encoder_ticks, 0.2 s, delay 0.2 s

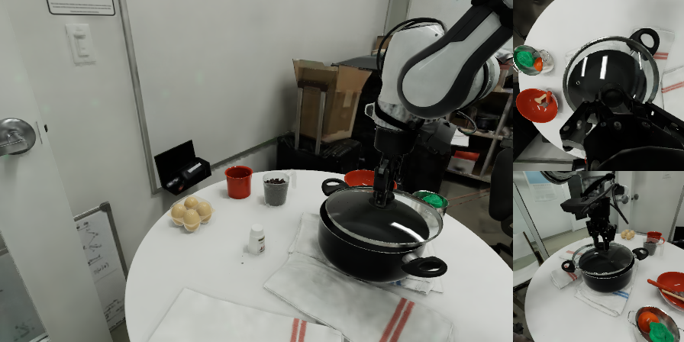R joints -6 29 -6 -119 5 147 -14, 561 -121 170, -5 2 -100, 2 100 1, 47. Camera 453 513 525, 52 -73 -45, -81 -59 1
1978,2383,1976,690,2108,3722,1884,47

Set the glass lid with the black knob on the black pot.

1975,2419,1979,726,2110,3721,1881,7
